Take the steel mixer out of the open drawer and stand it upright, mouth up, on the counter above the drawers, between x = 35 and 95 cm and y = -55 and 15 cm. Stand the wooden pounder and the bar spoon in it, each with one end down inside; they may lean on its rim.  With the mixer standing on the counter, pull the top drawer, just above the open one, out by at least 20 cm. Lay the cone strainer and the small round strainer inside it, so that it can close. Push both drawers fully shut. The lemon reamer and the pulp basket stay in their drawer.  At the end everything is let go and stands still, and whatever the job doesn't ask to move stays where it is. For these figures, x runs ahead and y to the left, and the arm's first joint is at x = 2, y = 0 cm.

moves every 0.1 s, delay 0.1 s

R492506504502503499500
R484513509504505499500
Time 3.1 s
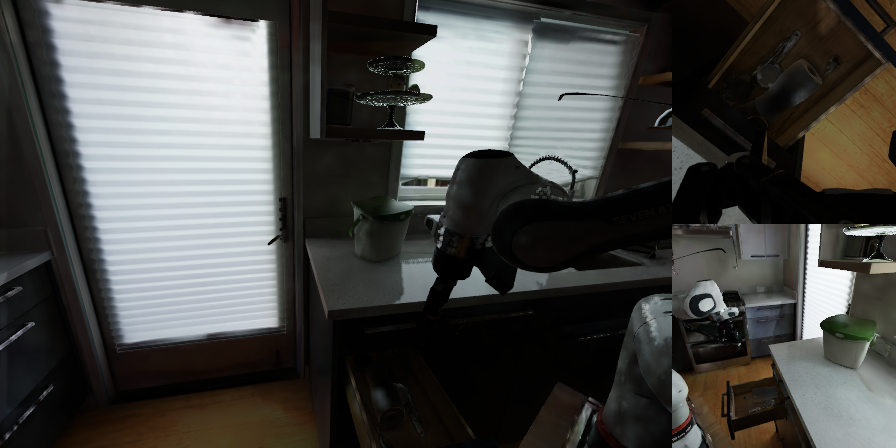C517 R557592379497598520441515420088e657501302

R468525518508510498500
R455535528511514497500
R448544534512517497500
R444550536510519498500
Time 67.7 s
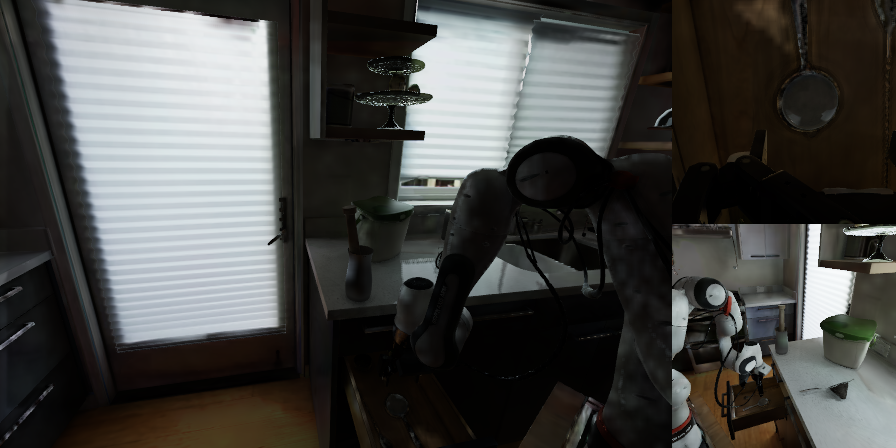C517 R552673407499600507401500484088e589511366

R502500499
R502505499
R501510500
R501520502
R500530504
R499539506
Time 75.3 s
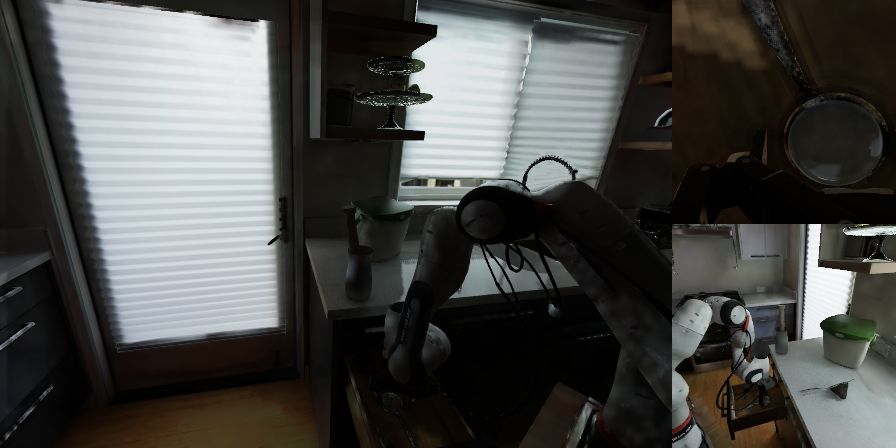C517 R550698411502600499402502519088e579532379

R493506502501504502500
R494505501501504502500
R495504501501504502460
R497504500501503502460
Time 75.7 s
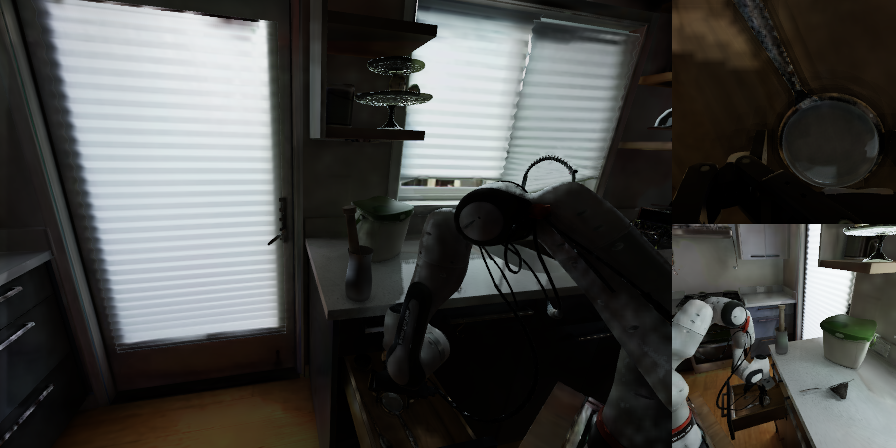C517 R549699411501600499402501520086e578533379

R499502500501501501460
R501501500500500500460
R501502499500500500460
R501502499500500500460
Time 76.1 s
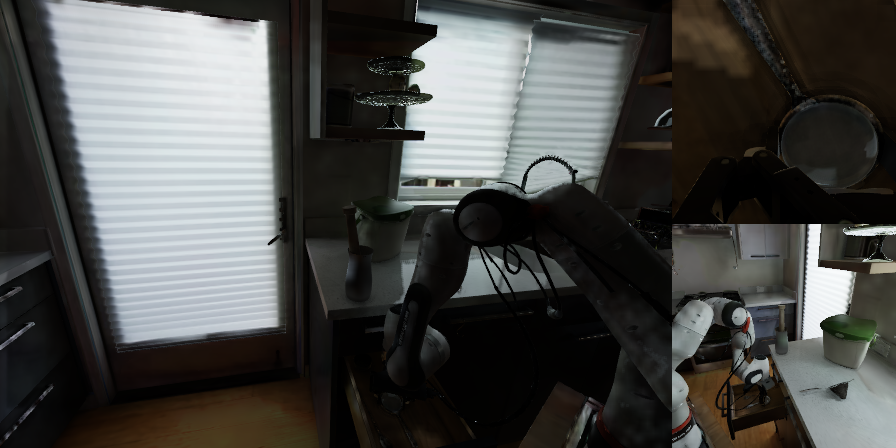C517 R548699411500600500402500522072e578533380

R501502499500500500460
R501502499
R501502499
R501502499
R501502499
R501502499
R501502499
R501502499
R501502499
R501498499
R501494499
R501485499
R501476499
R501465499
R503456498
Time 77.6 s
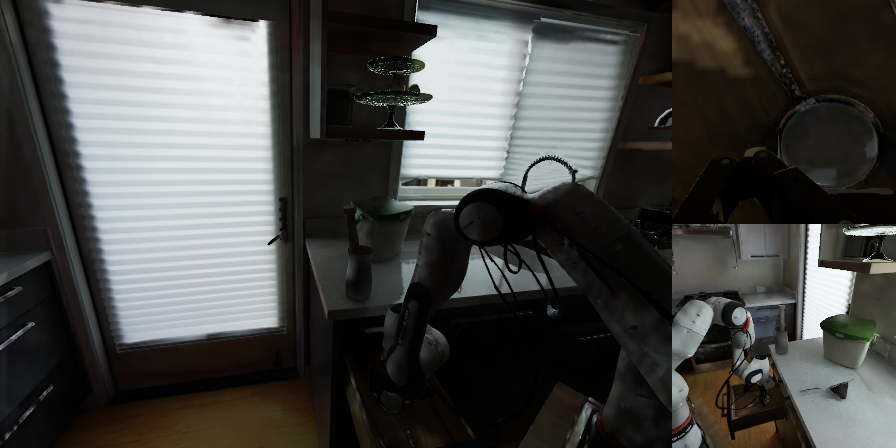C517 R548698412499600501403499523071e578532379

R506455495
R508457493498499498490
R510467492498499497490
R511476492498499497490
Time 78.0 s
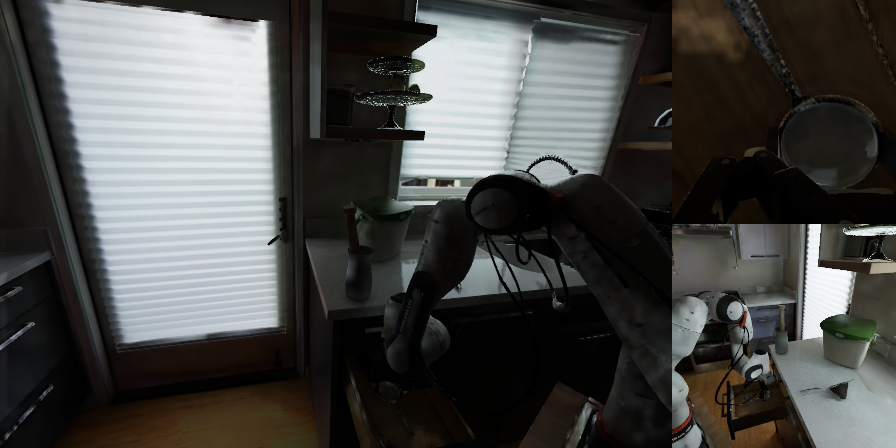C517 R546690413497600502403497523071e581526377

R512484492498499497490
R512488492498499497490
R511489493498499497490
R509489494498499497490
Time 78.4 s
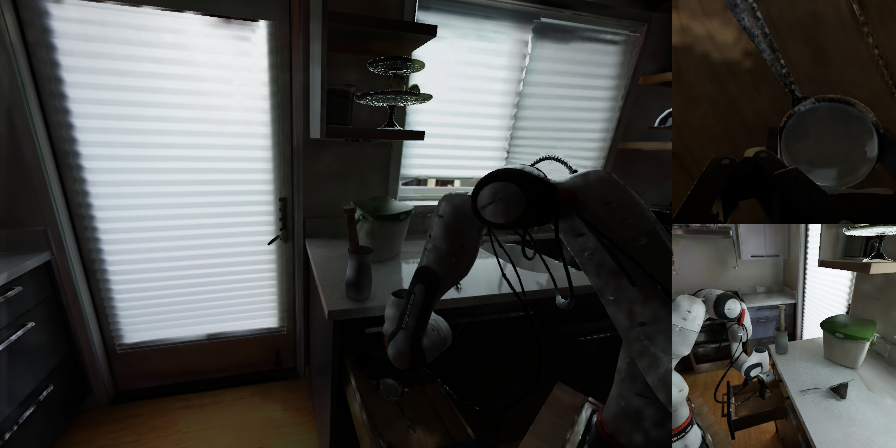C517 R547688413498600501403498523071e583523376

R507489496
R505491497
R502494498
R501498498
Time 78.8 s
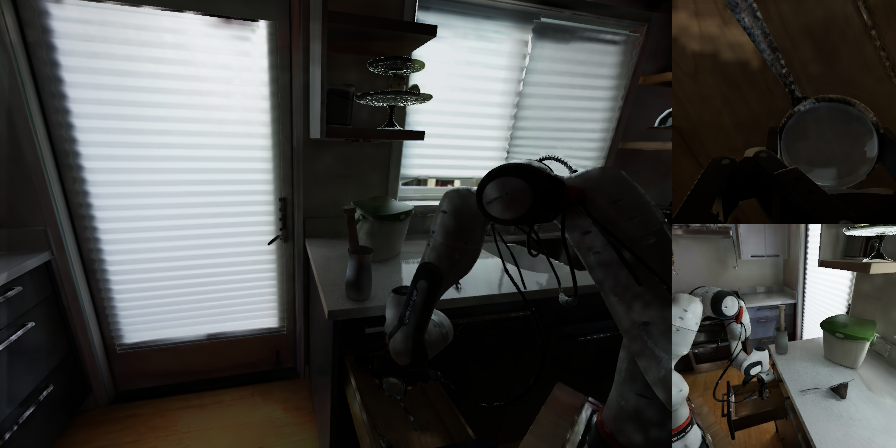C517 R548685412500600499403500523071e584521374

hold
R500503501
R500503502
R500503502
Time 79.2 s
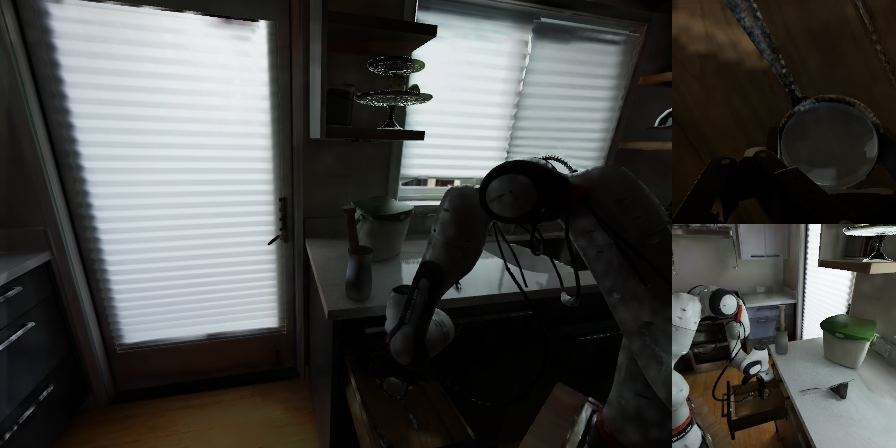C517 R549684411500600499403500522071e584520373

R499503502
R499503501
R499503501
R499503501
R499503501
R499503502
R498502502
R498501502
R498501502
R498500502
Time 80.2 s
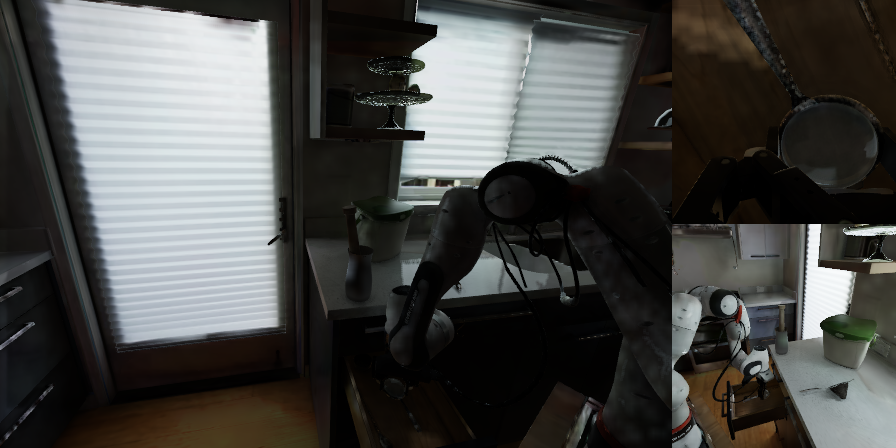C517 R549685411500600499402501522071e584521374

hold
hold
hold
hold
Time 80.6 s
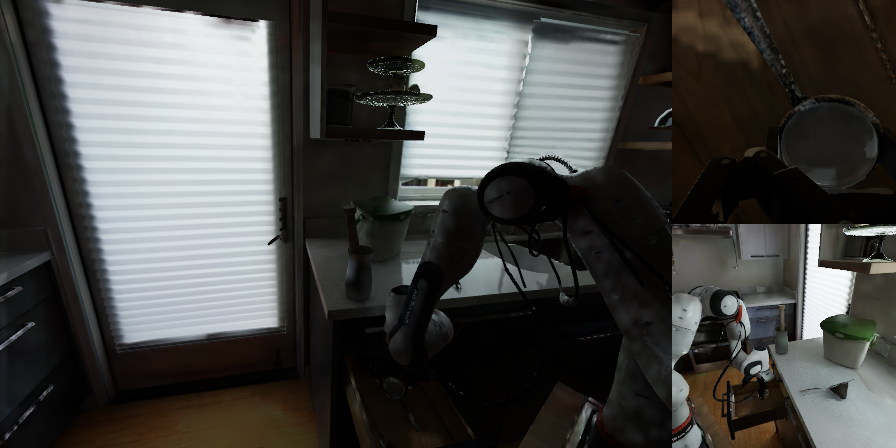C517 R549685411500600499402500522071e584520373

hold
R504490498
R507479496501500502490
R514458493501499503490
R520438489501498504490
R525422484501498505490
R529414479501498505490
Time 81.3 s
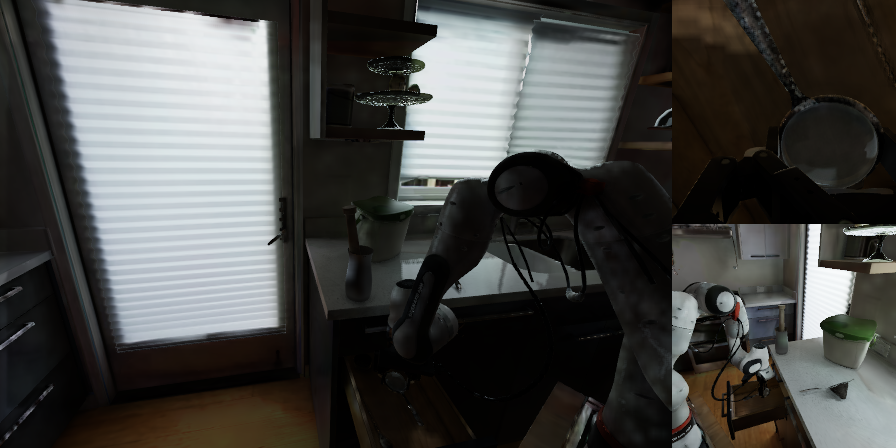C517 R550678412498600501402498521071e589515371

R531412474500498505490
R533412472500498504490
R533414472500498504490
R534416473500498504490
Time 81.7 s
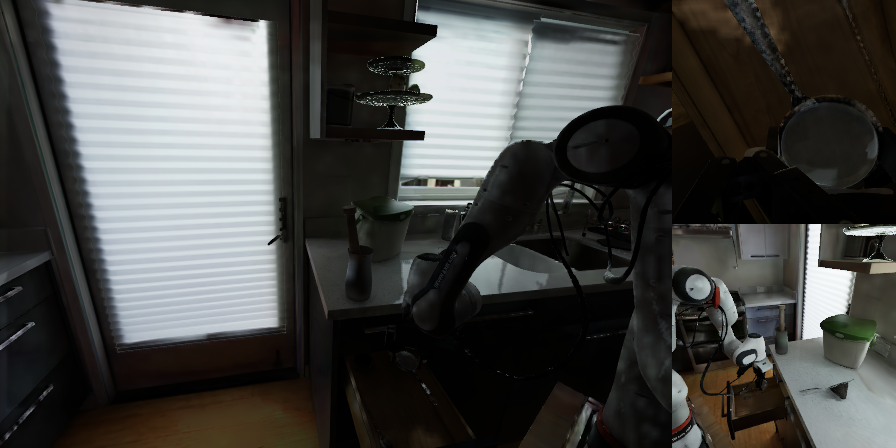C517 R556656410493600503402492519071e606500358

R535417479500498504490
R537419484500498504490
R539422496501499503490
R539425506
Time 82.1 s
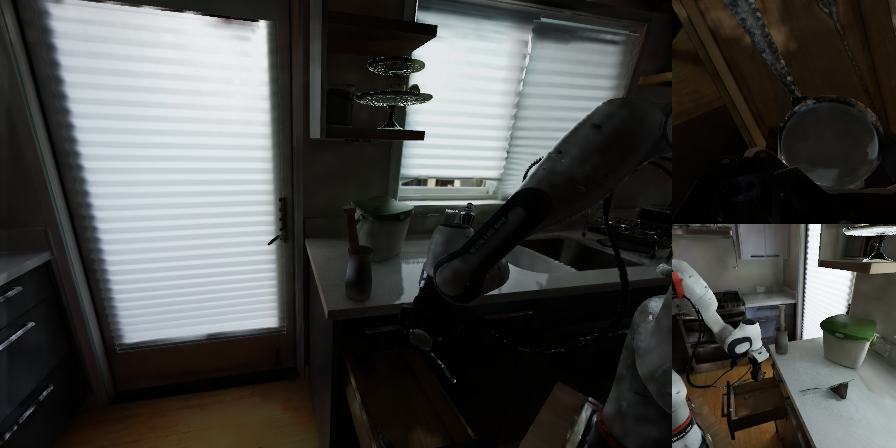C517 R562633407488599503402488518071e626491340

R538436522501501500490
R535446535
R530462550499503497490
R525474560498504496490
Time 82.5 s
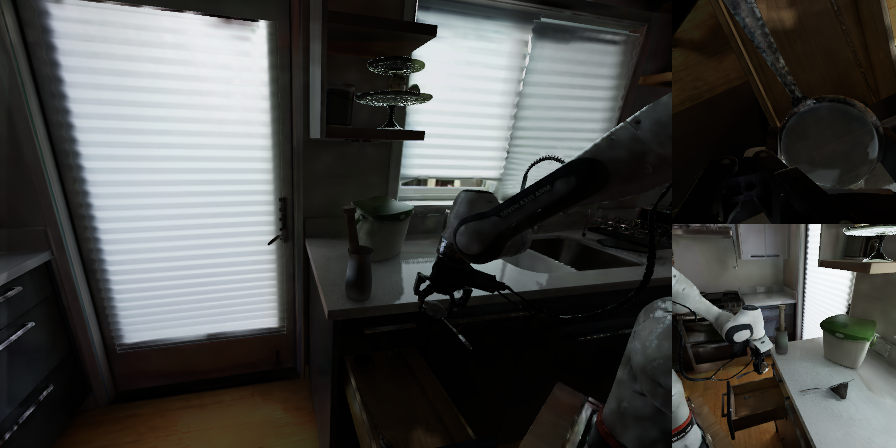C517 R571614414486599505403485519071e639491327

R520487568497505494490
R516497572496505493490
R514504576495505491490
R513508578495505491490
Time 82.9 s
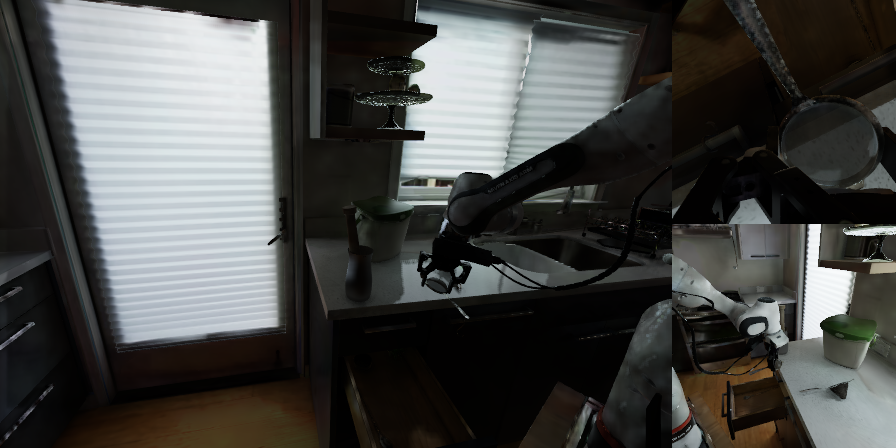C517 R577607433487599506404486525071e635491334

R512509579495505491490
R512508580495505491490
R511512575496504492490
R509516570496504493490
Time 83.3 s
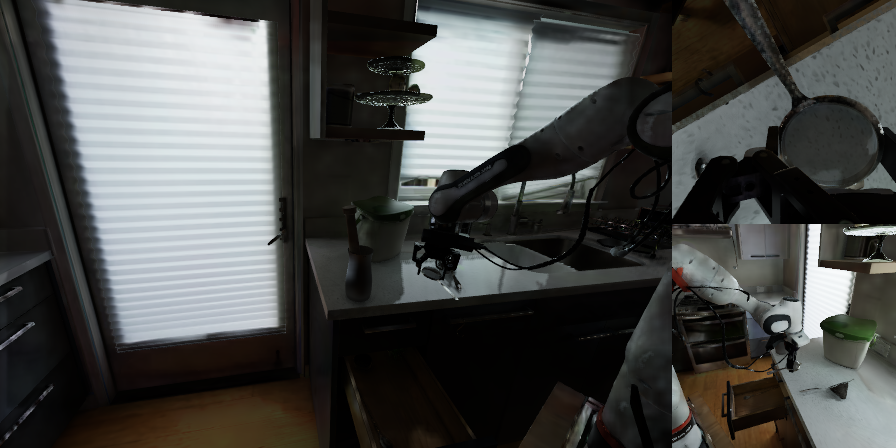C517 R581609455493600504405493530071e625493351

R507522554496503494490
R504525540496503495490
R501525524497502497490
R499522512497501499490
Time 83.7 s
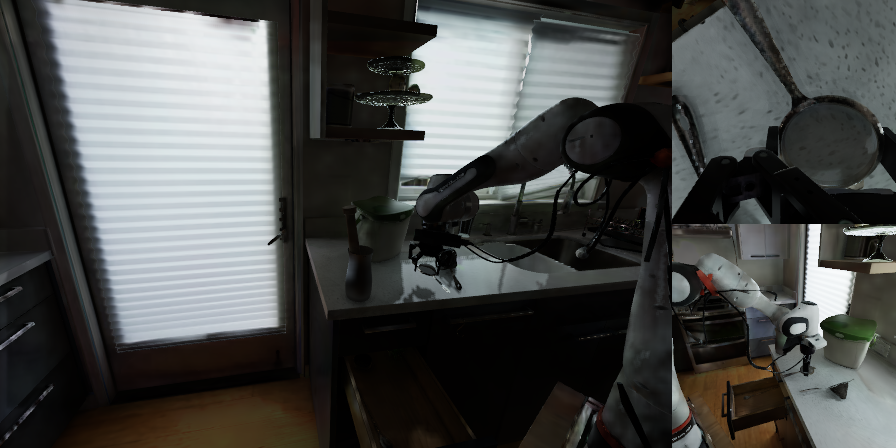C517 R584615471499600503406498533071e617499364

R498517505
R497512503
R497508503
R497506504
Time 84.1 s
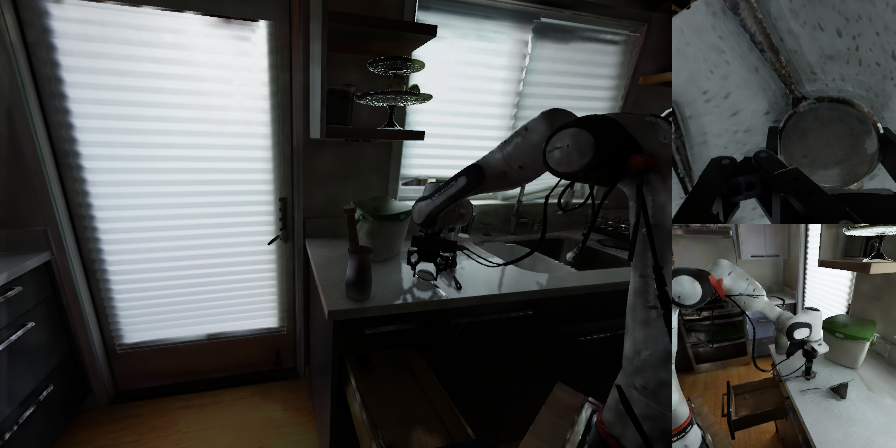C517 R584621472501600500406501533071e614501369

R497504504
R497502504
R497500503
R497500503
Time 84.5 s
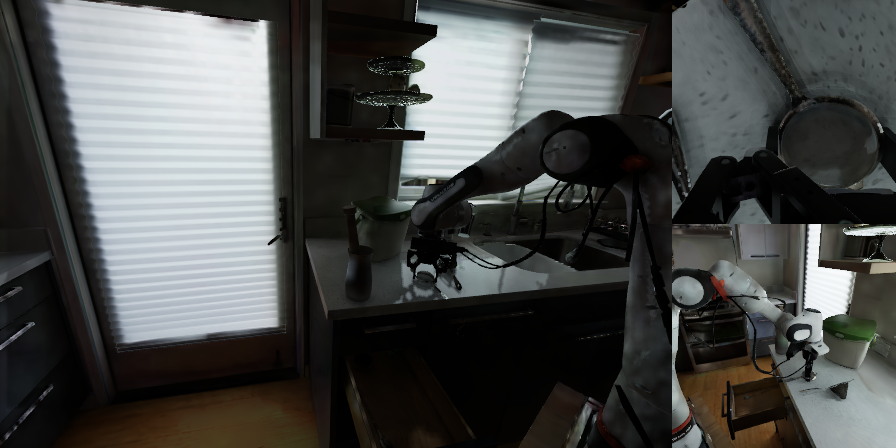C517 R584622472501600500406501533071e614502370

R497500503500501501514
R498500502500501500511
R499500501500500500511
hold
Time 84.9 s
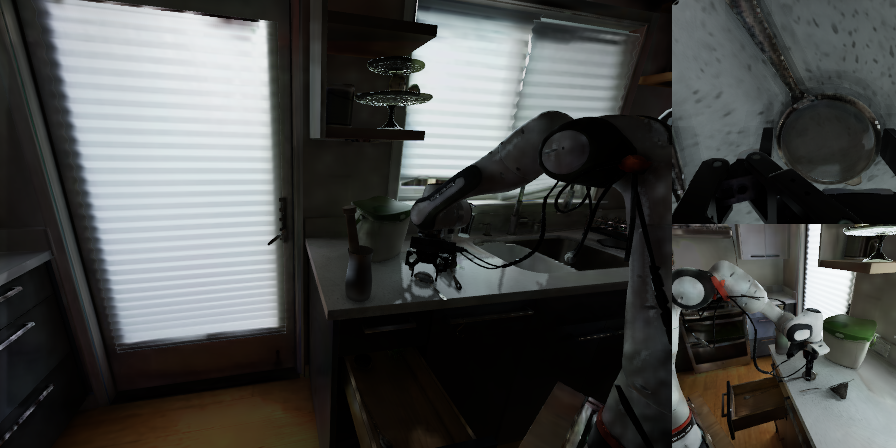C517 R584622473500600500406500534080e614502370

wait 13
R500491497
R499482496
R496470484499499501500
R493461471498497501500
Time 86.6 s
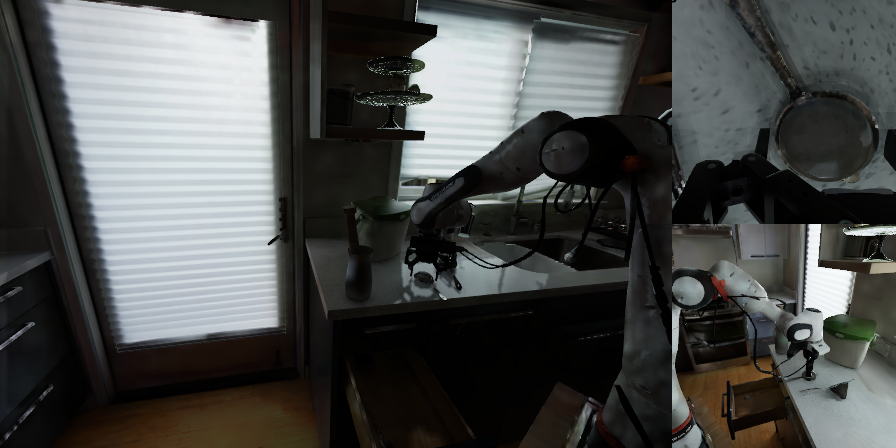C517 R583621473500600501406499534083e614502369

R488464448497495502500
R485472430496493502500
R484484416495492502500
R485492409495491502500
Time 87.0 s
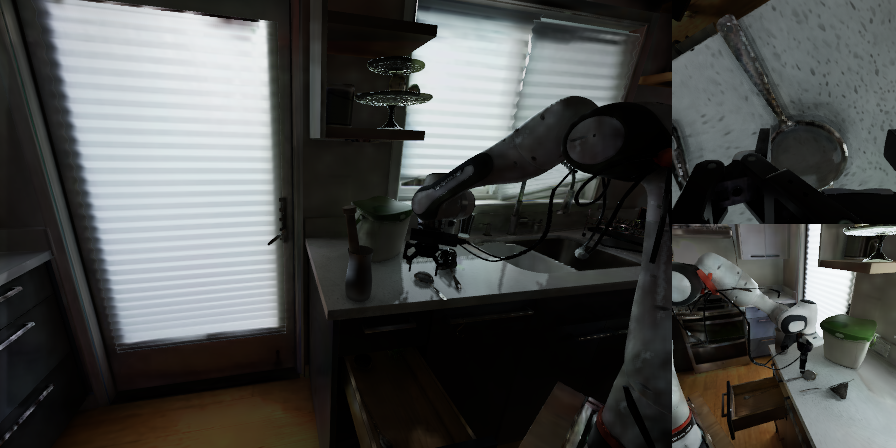C517 R578613463497600498404498529083e618497362

R486497408495491503500
R486499409496491503500
R485503412496490505500
R482508414497490506500
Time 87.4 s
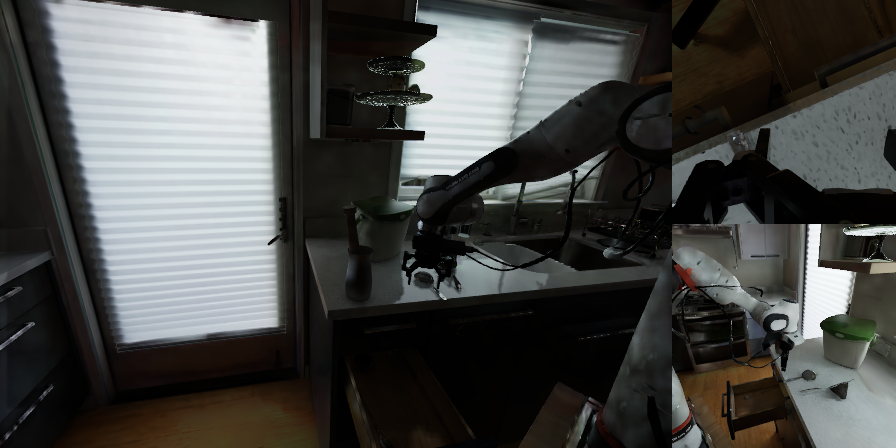C517 R571613439495600491402497520083e623493350

R480517420497489508460
R478526426498488508460
R477537434499487509460
R476546442500486510460
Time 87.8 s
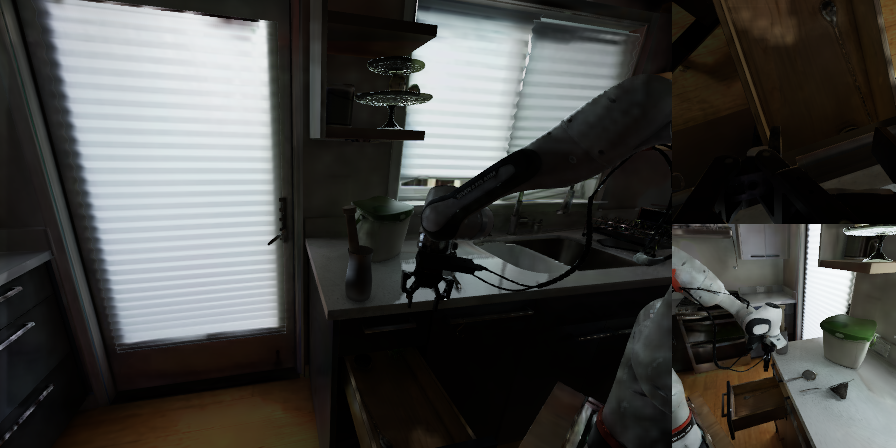C517 R564619416490598485401491508064e627491342

R476555452500486511460
R476562460500485511460
R476569471500485510462
R476575478501485509471
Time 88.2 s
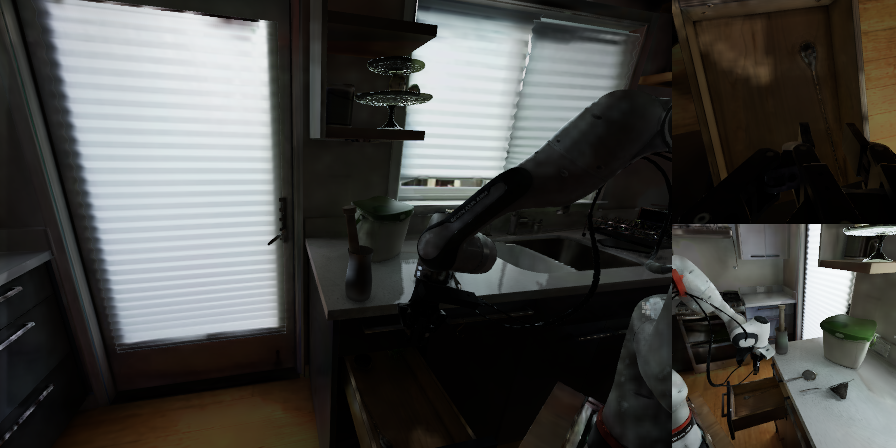C517 R555633401480596481403479494024e622492344

R476579484501485509481
R475581487501485509492
R472581491501485509500
R470582493501485509500
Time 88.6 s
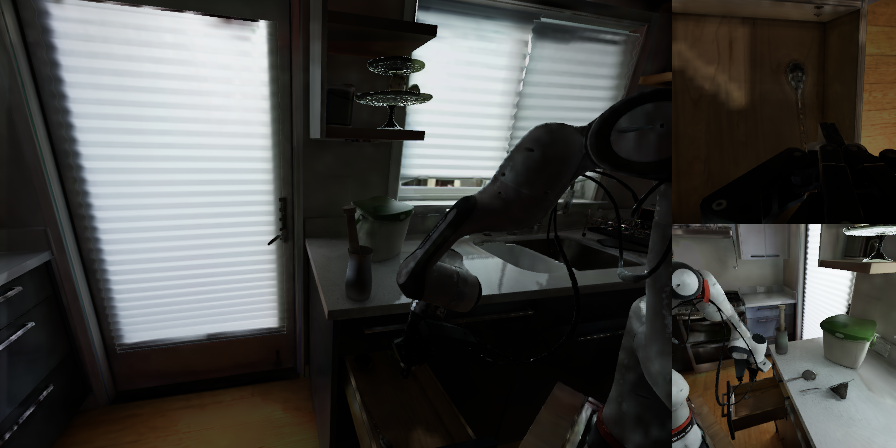C517 R549654393472593477408467480000e606499355

R473573497501487508500
R477563499501489507500
R482547502501492505500
R486534504502495504500
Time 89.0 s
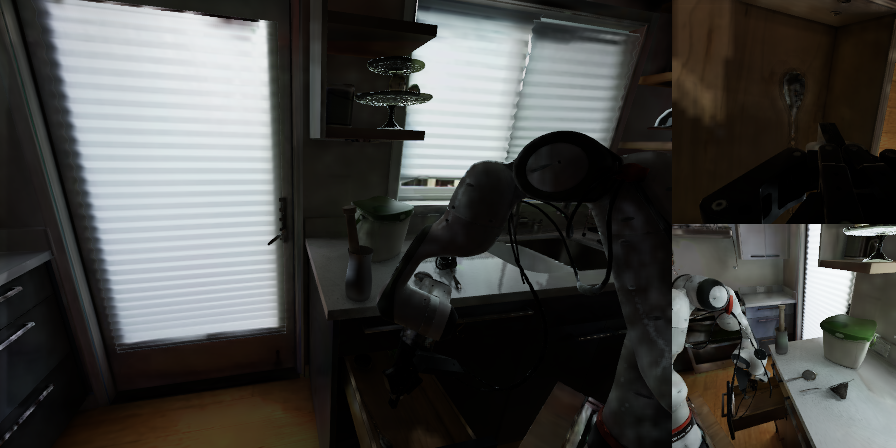C517 R542673389468590472414460468000e592511368

R490520506502497503500
R493510506503499501500
R496503505
R497500505
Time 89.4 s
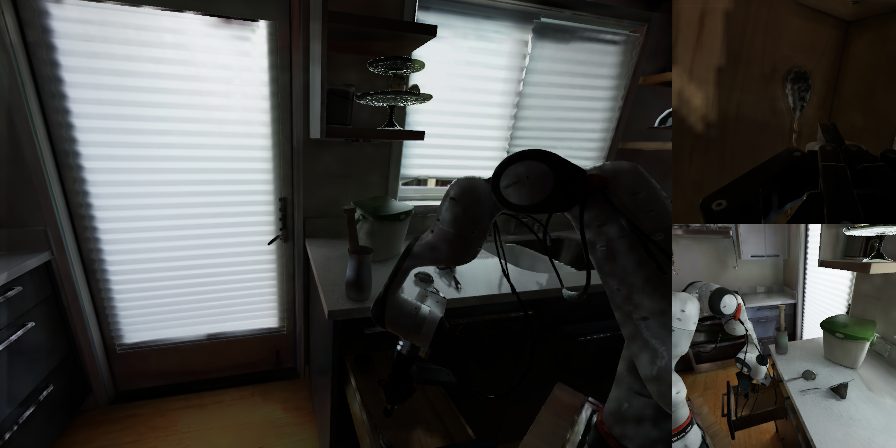C517 R539680389466590471417457465000e588517373

R499500504
R500500504
R500500503
hold
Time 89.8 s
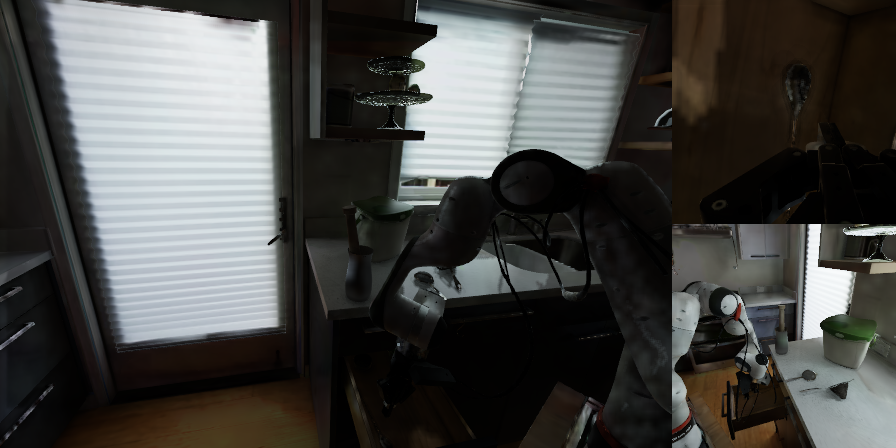C517 R539680390467590472416458465001e587517373

hold
hold
hold
hold
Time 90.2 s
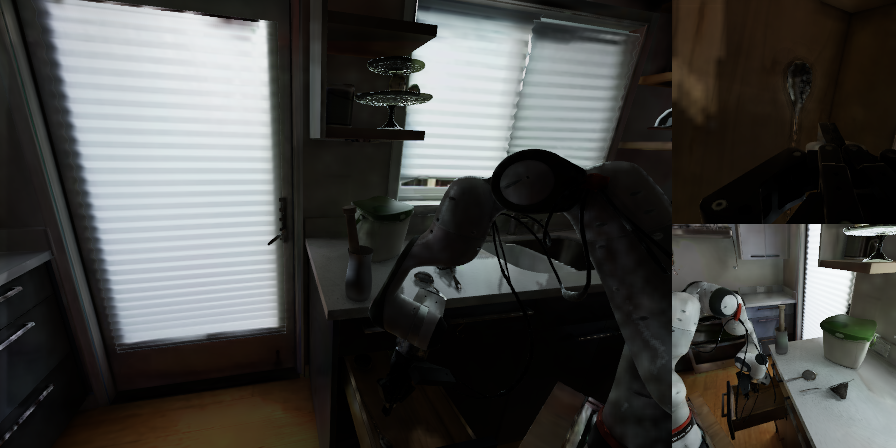C517 R539680390467590473416458465001e587517374

hold
R497504499
R495509499
R491517500
R488525500
R485531501
R484535501499499500500
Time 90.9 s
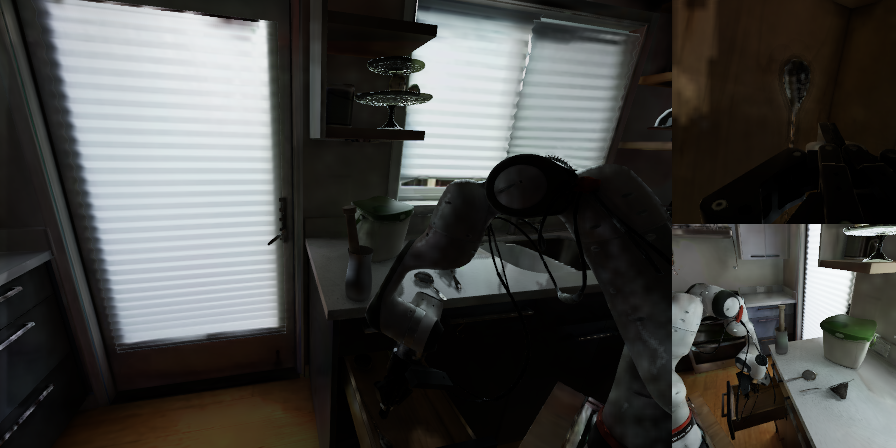C517 R536683390466590473416458465000e586520375

R486533501
R489530502
R492524502
R494518502
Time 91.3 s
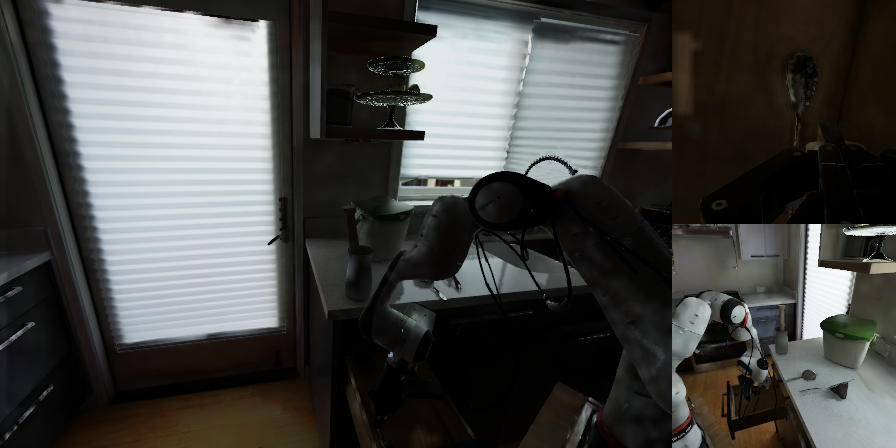C517 R533692389466590472417457465000e582528379

R496513501
R497509501
R498507501
R498506501
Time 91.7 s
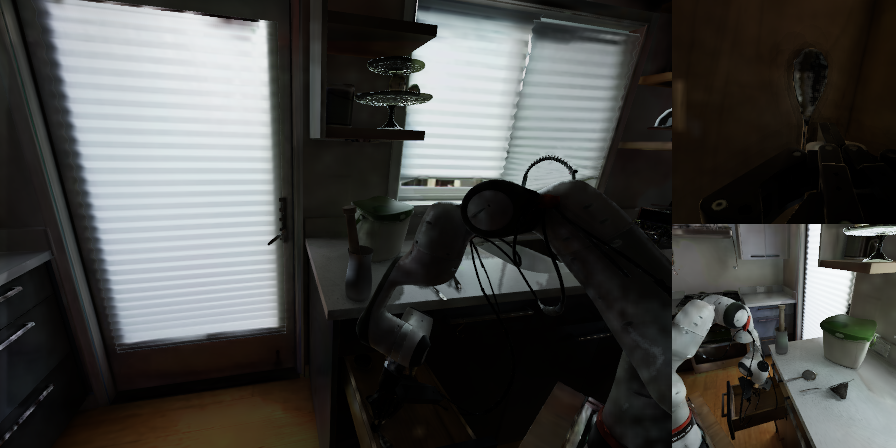C517 R532695390466590472417457465000e580531381

R499505501
R499505501
R499505500
R499505500
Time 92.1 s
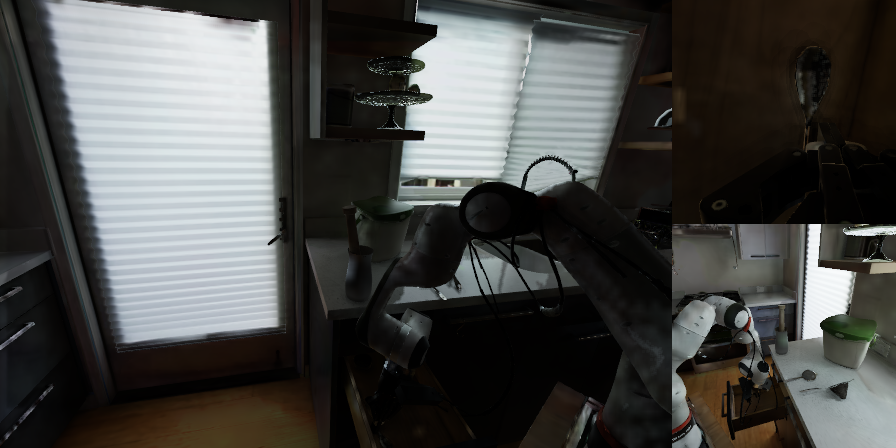C517 R532696390466590472417457465000e580532381

R499505500
R500505500
R500506500
R500507500
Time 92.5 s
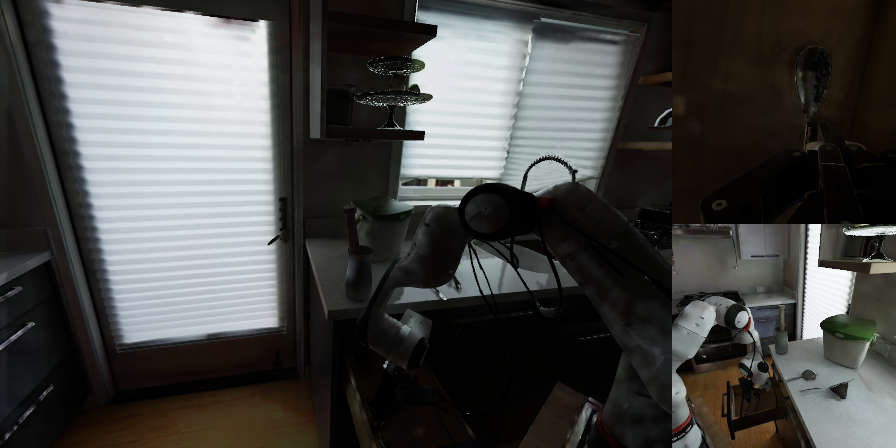C517 R532697390466590472417457465000e579533381

R503507501501500498500
R506507501501500497500
R512508501501500495500
R519508501502500493500
R526508502502500490500
R533508502503500488500
R539508502503500486500
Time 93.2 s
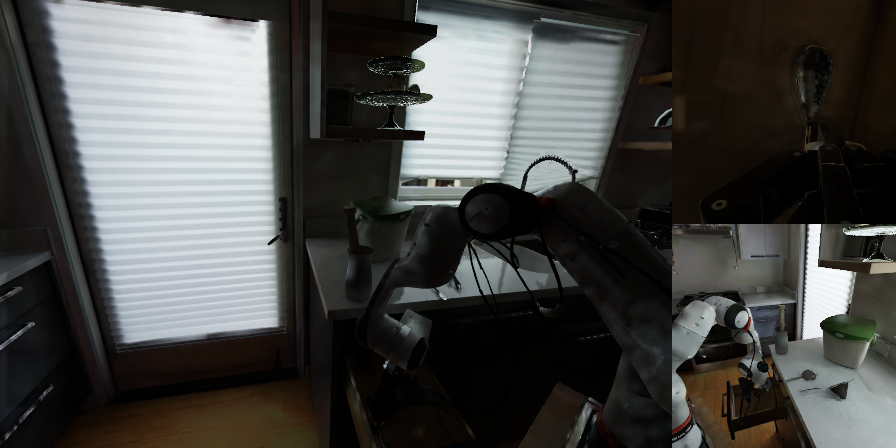C517 R532697390467590473416458465000e579533381

R543507501503499485500
R500500500500500500500
R500500500
R496500499
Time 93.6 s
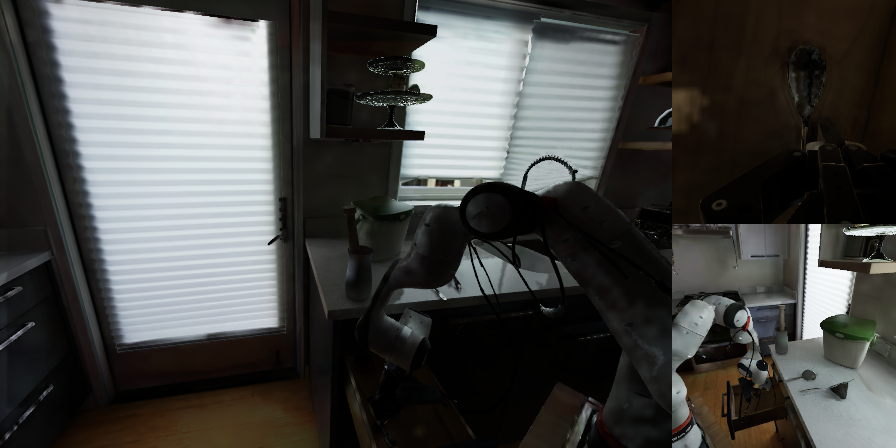C517 R534697391470592474415462464000e579532380

hold
hold
hold
hold
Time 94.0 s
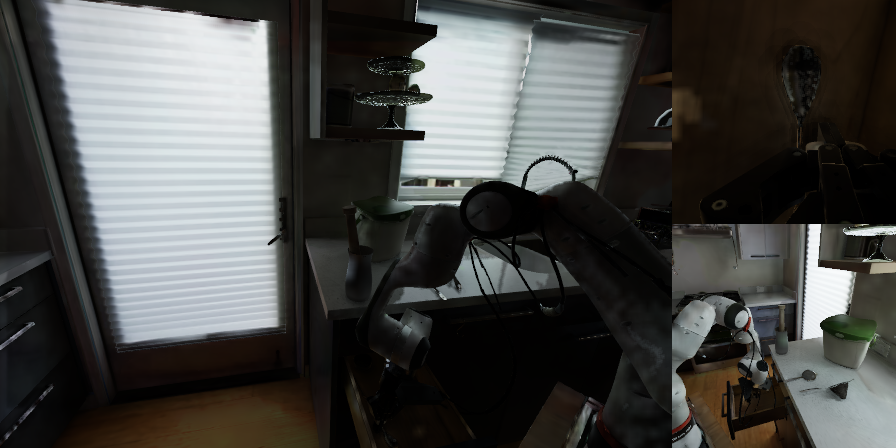C517 R534697391469591474415461465000e580532381

R499505499
R498508498499499501500
R505508498499499499500
R512508499499499496500
R519508499500499493500
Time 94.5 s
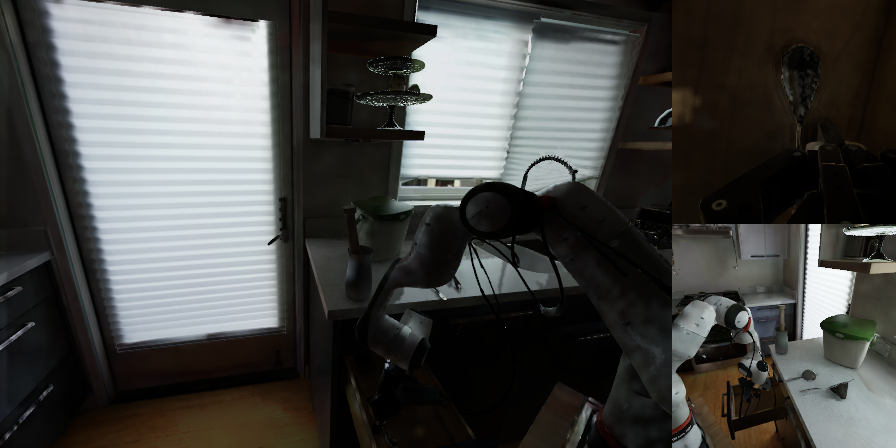C517 R534697391468591474415460464000e580532381

R526508500501499491500
R533508500501500489500
R540508500502500487500
R540504500502500487500
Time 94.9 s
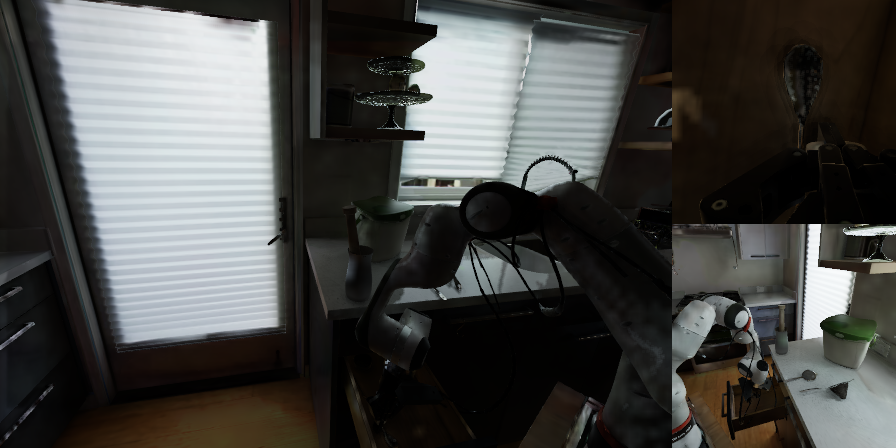C517 R534697391470592474415462464000e580532381

R538500498501499488500
R530489498504498488500
R521478499506497487500
R500500500500500500500
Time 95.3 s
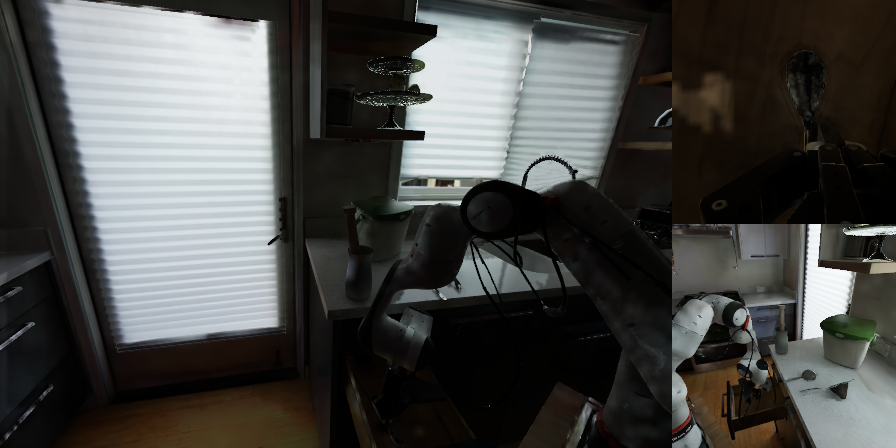C517 R539697392475593475413467463000e579531379

R500500500
hold
R502501503
R502501503
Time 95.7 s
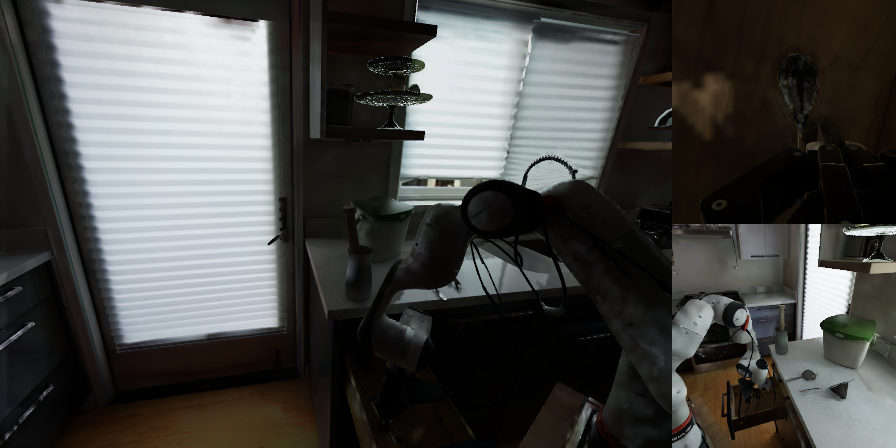C517 R539697391475594475413467463000e579531380

Re497500497
Re497500496
hold
hold
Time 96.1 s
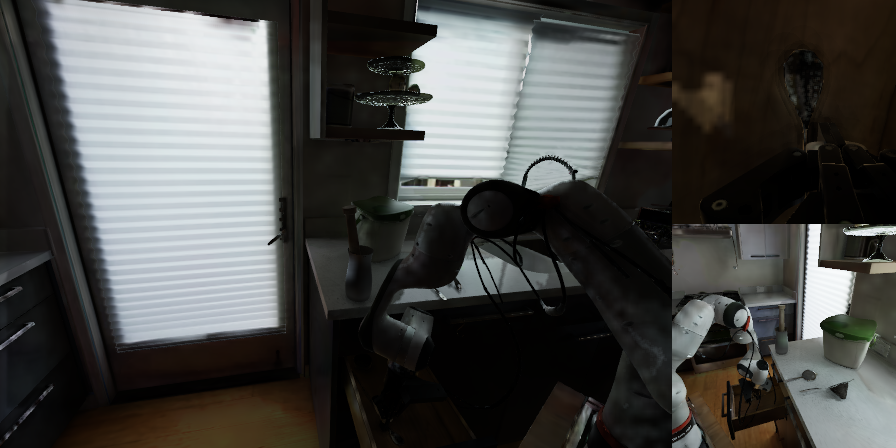C517 R539697392474593475413466464000e580531380

hold
hold
hold
hold
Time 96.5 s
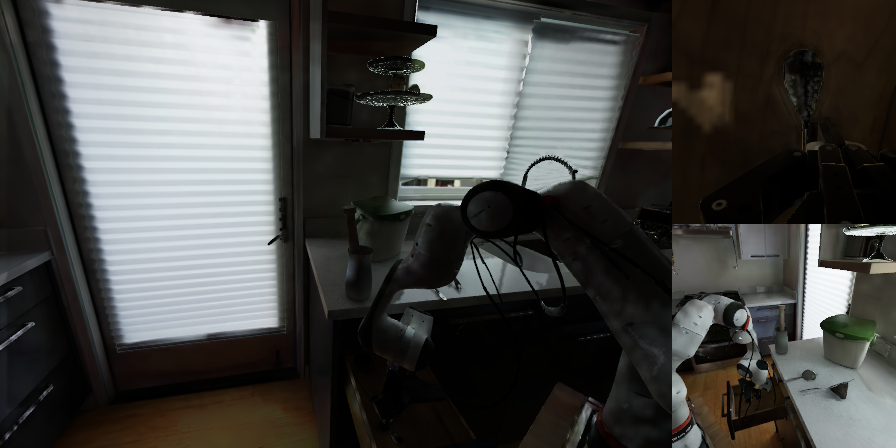C517 R539697392474594476413467463000e579531380

hold
hold
R500497500501499498524
R500494500502499497524
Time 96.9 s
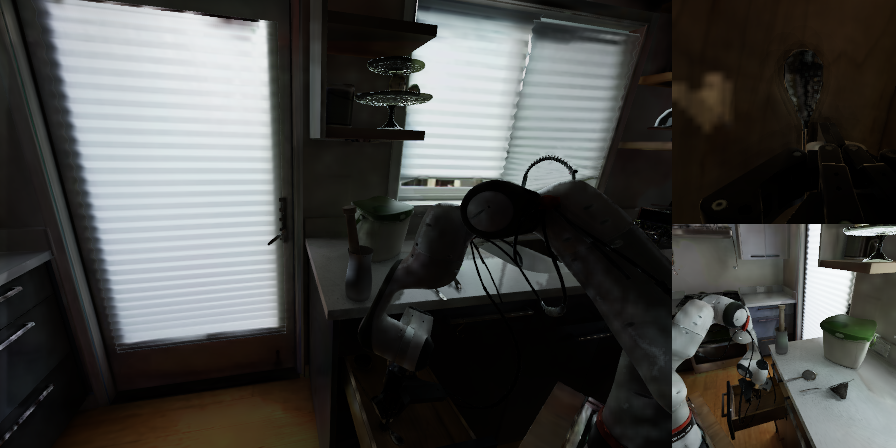C517 R539697392474594476413467463002e579531379

R502488503505499495520
R506484505507499492510
R509482511510499489500
R509479513512498488500
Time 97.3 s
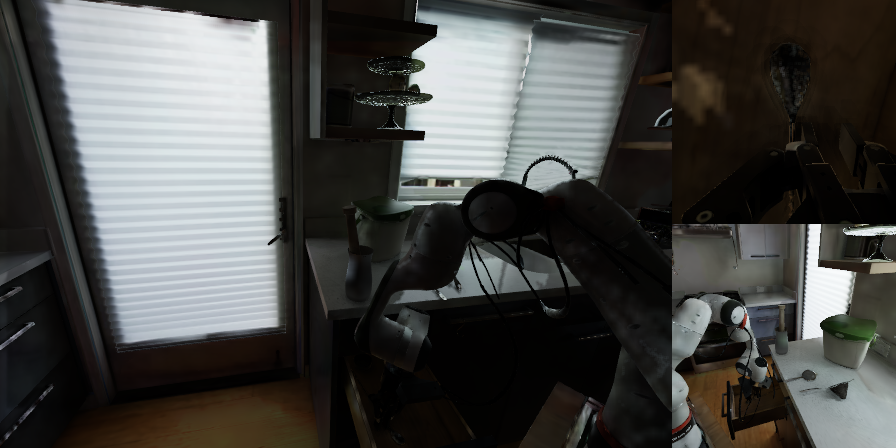C517 R537695393477595479413471460024e577530375

R509476513513498488500
R509476513513498488500
R510478511512499489500
R510480510510500491500
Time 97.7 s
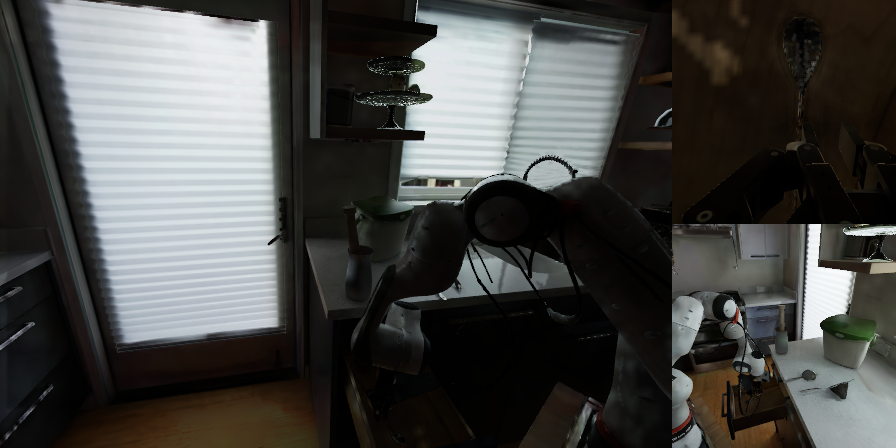C517 R538692398488599490412485454024e573528366

R510485506507500494500
R510488503504501496500
R510490502502501497500
R510491502
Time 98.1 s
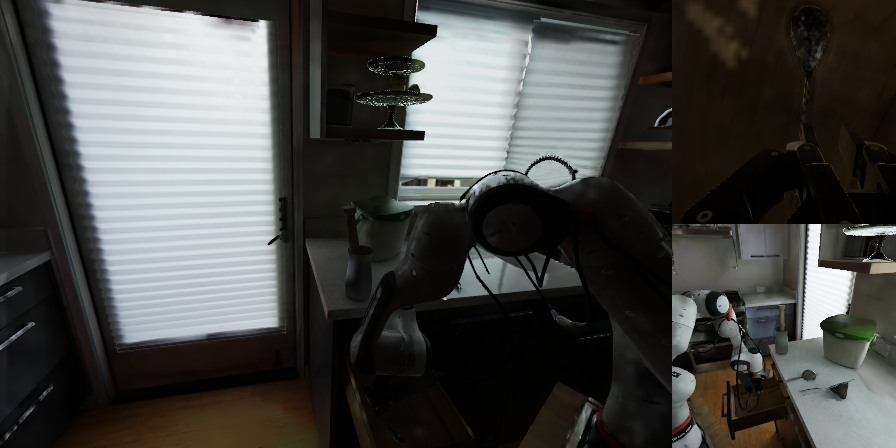C517 R538690399493600496412492452024e570526359

R508491501
R507492499
R506492497
R504494497
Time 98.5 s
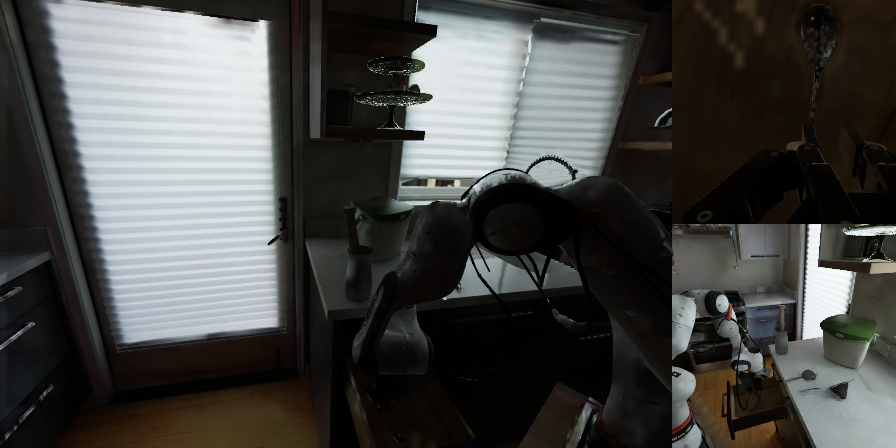C517 R540689400495600497412494453024e570526359

R502496498
hold
hold
R500502502
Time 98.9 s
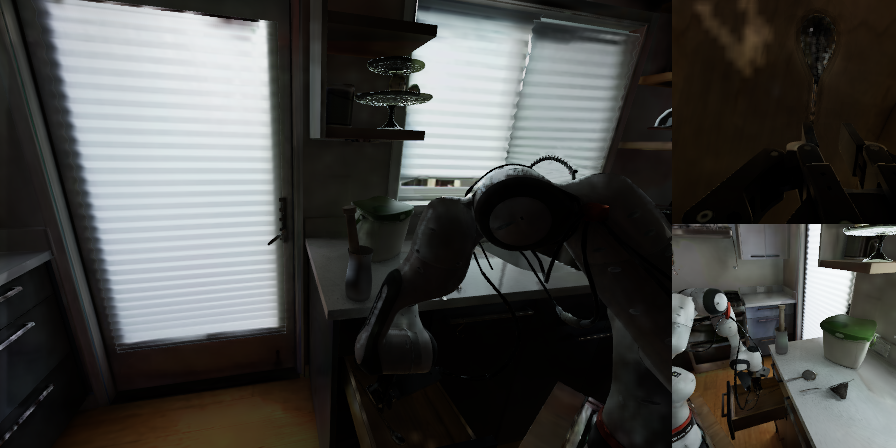C517 R540687399495600497412494453024e571524358

R500502502
R499502502
R499502501
R499502501
R499502501
R499502501
R499502501
R499502501
R499502501
R499502501
R499502501
R499502501
R499502501
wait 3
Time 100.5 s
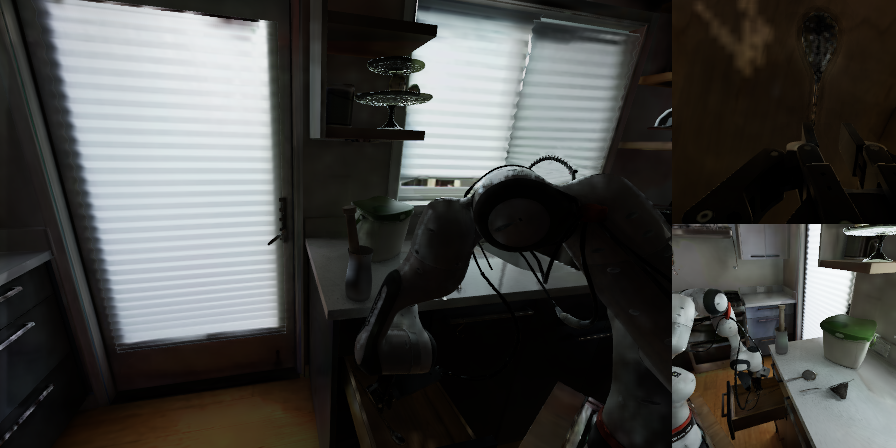C517 R540688400495600497412494453024e571524359

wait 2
R500502500
R500504500
R501510501
R501514501500501501500
R500519501
R499521500
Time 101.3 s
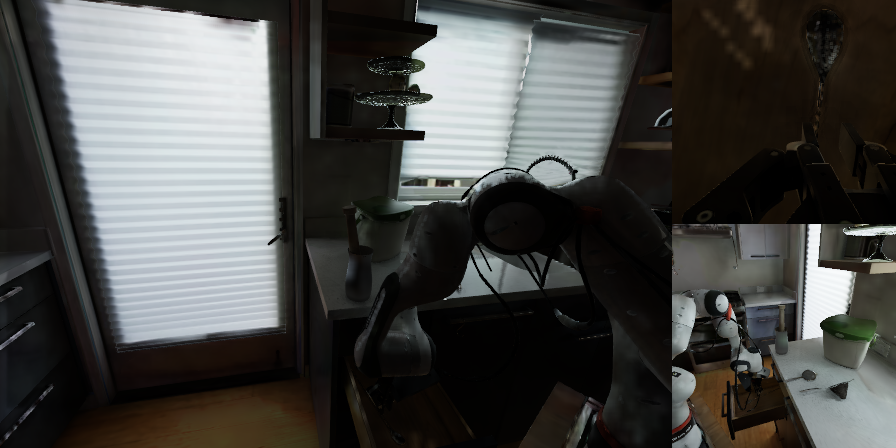C517 R541690400496600498412495453024e570526359

R498519500
R497516500
R496512500
R496509499
